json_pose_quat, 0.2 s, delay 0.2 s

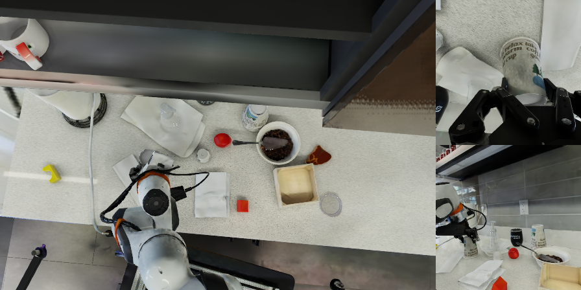R 378 299 90, 39 31 -87, -60 80 1, 64. Camera 232 20 1462, 19 5 -98, 27 -96 0
{"arm": {"position": [0.378, 0.299, 0.090], "rotation": [0.243, -0.306, 0.916, 0.087], "gripper": 0.064}}

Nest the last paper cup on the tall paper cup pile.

{"arm": {"position": [0.378, 0.299, 0.091], "rotation": [0.241, -0.304, 0.918, 0.087]}}
